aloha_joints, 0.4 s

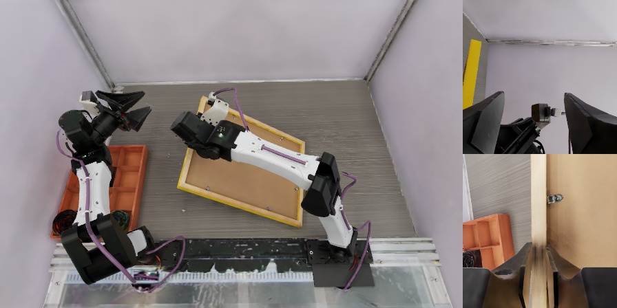R joints 63 119 119 -49 37 71, 305 141 232, 77 21 -61, -14 -87 -47, 15. L joints 22 68 48 19 54 -90, 352 279 341, 85 -53 0, 1 1 100, 63. Camera -172 15 954, 50 2 -87, -1 -100 -2
[0.384, 1.179, 0.846, 0.325, 0.945, -1.575, 0.72, 1.106, 2.072, 2.079, -0.863, 0.649, 1.238, 0.17]

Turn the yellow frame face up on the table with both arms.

[0.384, 1.179, 0.846, 0.325, 0.945, -1.575, 0.71, 1.102, 2.028, 2.108, -0.836, 0.632, 1.245, 0.00]
